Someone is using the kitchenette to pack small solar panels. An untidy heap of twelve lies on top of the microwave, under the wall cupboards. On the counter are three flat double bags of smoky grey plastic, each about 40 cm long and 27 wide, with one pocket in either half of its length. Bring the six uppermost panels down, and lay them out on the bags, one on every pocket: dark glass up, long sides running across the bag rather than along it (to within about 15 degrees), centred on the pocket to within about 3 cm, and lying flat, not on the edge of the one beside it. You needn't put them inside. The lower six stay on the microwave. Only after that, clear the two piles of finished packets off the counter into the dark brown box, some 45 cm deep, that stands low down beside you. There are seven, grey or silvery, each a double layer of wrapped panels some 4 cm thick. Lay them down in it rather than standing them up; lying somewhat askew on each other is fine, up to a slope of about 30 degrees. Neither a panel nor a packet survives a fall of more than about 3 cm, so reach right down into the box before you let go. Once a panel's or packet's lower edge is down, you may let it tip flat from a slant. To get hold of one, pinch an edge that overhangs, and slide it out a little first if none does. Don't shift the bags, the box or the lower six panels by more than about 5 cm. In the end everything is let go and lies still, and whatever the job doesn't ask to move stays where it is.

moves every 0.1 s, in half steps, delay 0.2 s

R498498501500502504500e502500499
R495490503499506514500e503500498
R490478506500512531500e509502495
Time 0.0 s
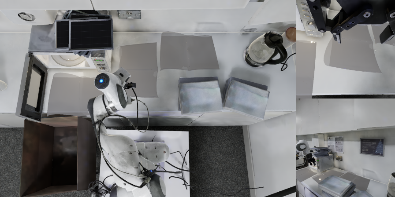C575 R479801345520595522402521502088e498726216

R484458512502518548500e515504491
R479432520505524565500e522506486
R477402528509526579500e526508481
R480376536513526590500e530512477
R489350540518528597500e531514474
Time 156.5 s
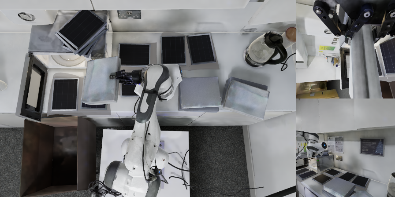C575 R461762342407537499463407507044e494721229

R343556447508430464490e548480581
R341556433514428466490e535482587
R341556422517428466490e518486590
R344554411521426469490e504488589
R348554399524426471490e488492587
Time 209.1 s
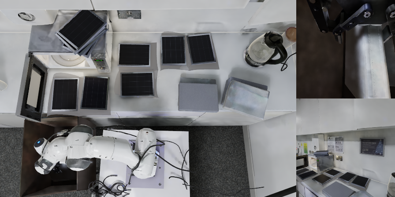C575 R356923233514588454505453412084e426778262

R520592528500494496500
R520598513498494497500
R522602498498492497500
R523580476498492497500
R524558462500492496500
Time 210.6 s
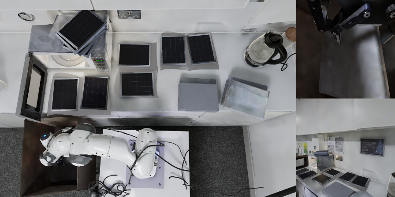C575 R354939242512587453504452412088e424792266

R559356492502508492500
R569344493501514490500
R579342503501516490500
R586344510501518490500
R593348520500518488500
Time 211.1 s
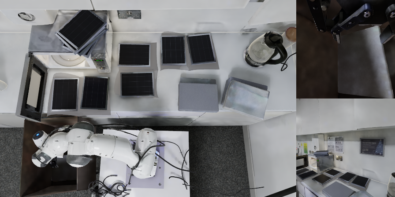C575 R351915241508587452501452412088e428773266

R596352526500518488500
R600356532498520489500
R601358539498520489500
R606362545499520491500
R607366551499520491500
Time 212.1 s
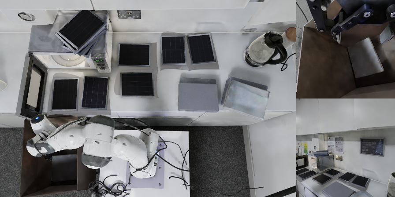C575 R366859255499585448481449416088e459731266

R612394567494522494500
R613398569492522495500
R614404571492522495500
R616410574492522495500
R616414574492522495500
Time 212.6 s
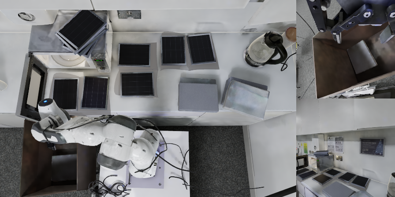C575 R379835269492583445471445422088e479721264

R620420576493522493500
R620424576493522493500
R620428576493520493500
R618432577492520495500
R619436579492520495500
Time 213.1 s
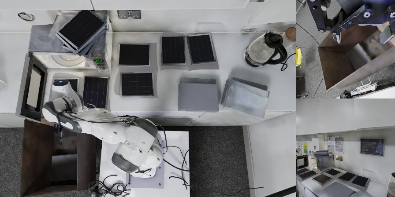C575 R395816286484580442462441429088e496717260

R618440580491520496500
R586464552494514494500
R556486526496508493500
R528506504497502492500
R518518496498500489500
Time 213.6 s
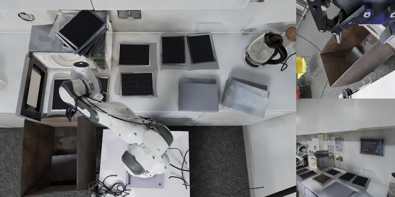C575 R412801301475577441455437437088e508716257

R516522495498500489500
R516522495498500489500
R512518497497500492500
R510516496
R505510497
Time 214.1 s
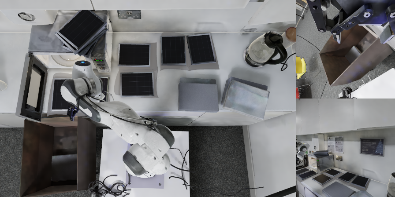C575 R414801302476577441453438437088e508716257

R503504498
hold
hold
hold
hold
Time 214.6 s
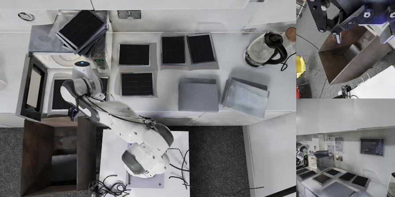C575 R415803301478577440452438438088e508716257

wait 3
R504498502e503500498
R510498513501504502500e505500497
R521500530499512503500e506500494
R535500549498520504500e509500492
R552502569496528505500e510500489
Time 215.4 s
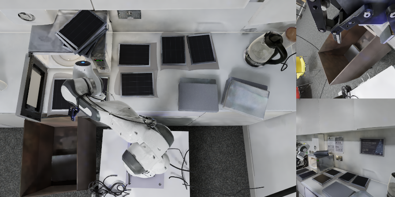C575 R415803302477577440451438439088e508716257

R569502585495536508500e511500484
R582500595495542510500e513500480
R595498601494548513500e513500475
R609496604494554518500e513500471
R625496604495558519500e511500468
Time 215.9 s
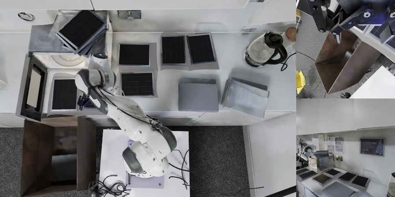C575 R428803317465576445440437451088e510716256

R641496603498564520500e507502463
R656496596499568522500e504502460
R670496588502570522500e499502456
R684496577505574523500e493502455
R694496563508576524500e489502455
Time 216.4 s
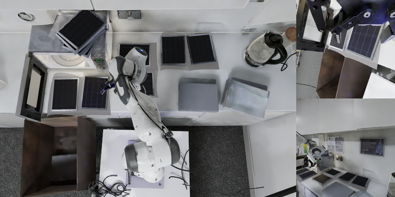C575 R455803338441571462431431479088e511716251

R702496549509580523500e482502455
R709496533511580521500e475504456
R710496516514582519500e468504459
R711496499516582518500e461504463
R708496480518582515500e456504466
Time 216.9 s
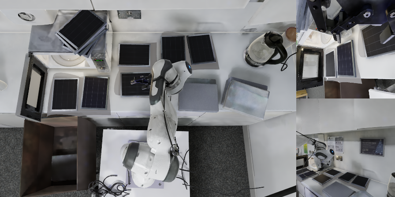C575 R496803348422563498437423513088e509717244

R703496464520582513500e451504469
R696494447521582511500e448506476
R685496435521580508500e445506483
R673496422520578506500e443506488
R660496413519574505500e445506494
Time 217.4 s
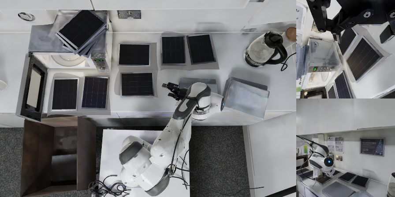C575 R536802340427554542458416535088e503718239

R647498407520572502500e446506500
R632498405519568500500e449506505
R615498405518564498500e451506509
R601498409517558497500e454504512
R587498416514552496500e459504514
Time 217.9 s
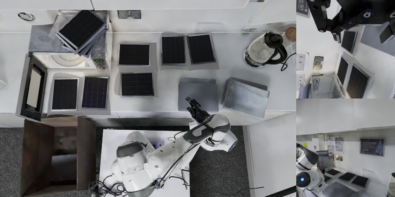C575 R564801322451545575480411541088e494718238

R571500425513546494500e465504515
R560500437510538494500e471504513
R548502452507530493500e477502512
R535502469506522494500e483502511
R526502484505516492500e489502509
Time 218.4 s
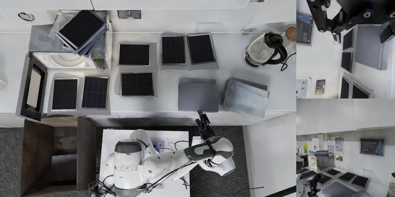C575 R577800306474540588492408539088e489719240

R519502493503512493500
R517504497503510493500
R515504498503508493500
R516504499503508493500
R516502499503508493500
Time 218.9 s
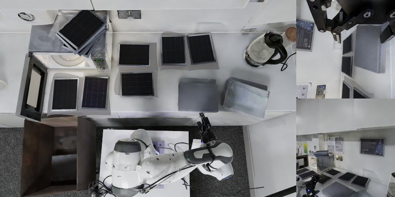C575 R579800303478539589494408539088e487719240

R513502499501506494500
R507502500
hold
hold
hold
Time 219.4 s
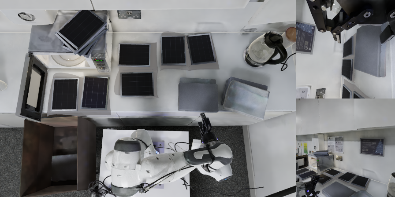C575 R581800303482538591493408538088e487719241

hold
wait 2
R505522504508502502500
R510544508515504502500
R515566509521504504500
R520582509522504505500
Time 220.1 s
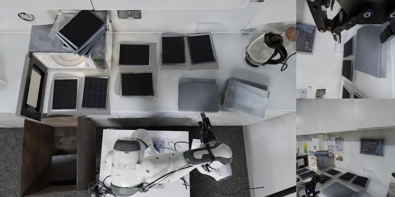C575 R581801304483537591493407536088e488719241

R523588511523504507500
R526586515523502507500
R524584516526500508500
R524582516526500508500
R527582514526500508500
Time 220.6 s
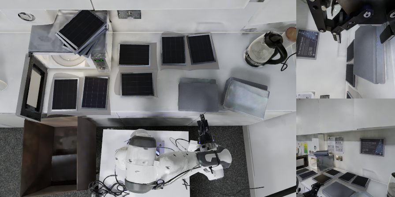C575 R584814306488524596495403523088e503717245

R531582512525500506500
R533584512525498506500
R533586512524498504500
R528574530519496505492
R519558547514496503492
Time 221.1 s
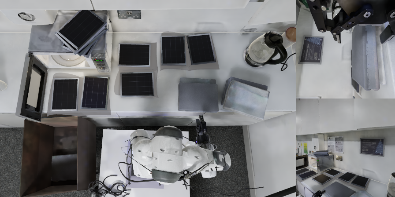C575 R586827309492507599499400507088e528720253

R512536561508494502485
R505518565506492501490
R501504563504492500493
R501500558503494501500
R501502547
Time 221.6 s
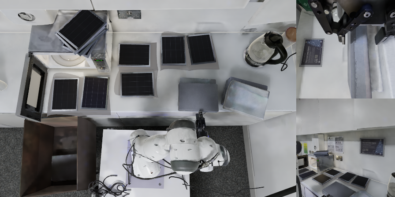C575 R588835317493500600500400500070e544726260

R501506539
R501508525
R501510516
R501510509
R503508508
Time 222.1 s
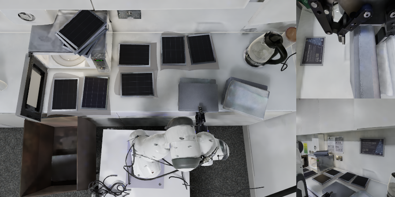C575 R588834324492498600500400498070e543727263

R501508506
R501508506
R501508506498496501460
R503506505498496501460
R506506501498498501460
R506504499498498501460
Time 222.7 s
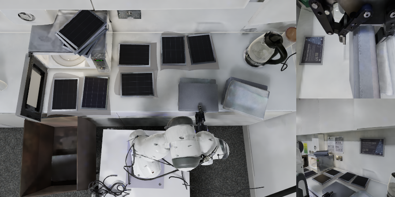C575 R587835325491499600500400499062e543727263

R503502498499500503460
R503498498501500502460
R503498498501500502460
R503498498501500502460
R503498498
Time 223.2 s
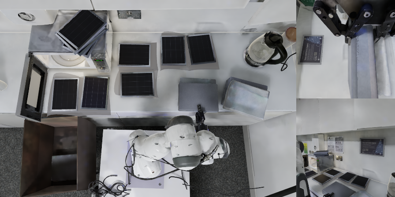C575 R588836326491500600499400500044e544727264

R503498498
R503498498
R503498498
R503484498
R503470498
R501446497
R498424497
R488408496
R478396495
R440378506507488496490
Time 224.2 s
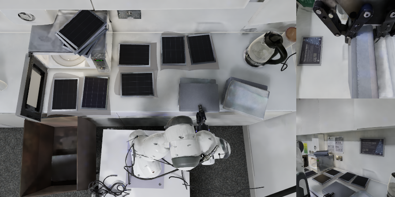C575 R589834325491501600502400501044e542726263

R406370518509478495490
R411388520509480495490
R400386522509478495490
R393384521509476495490
R382376521509472495490
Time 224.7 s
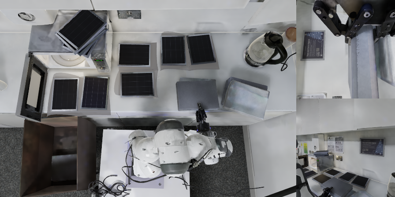C575 R584823326483503598503400503044e530720258

R405394517507480493490
R401388514507478493490
R396384510507478493490
R384376510506474494490
R404396508509480495490
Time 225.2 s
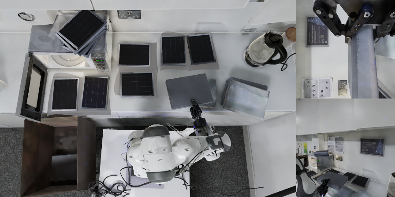C575 R571810329468503595503400504044e516717252

R397392505509478495490
R390390500509476495490
R377382498509472495490
R399400496509478495490
R395398494509478495490
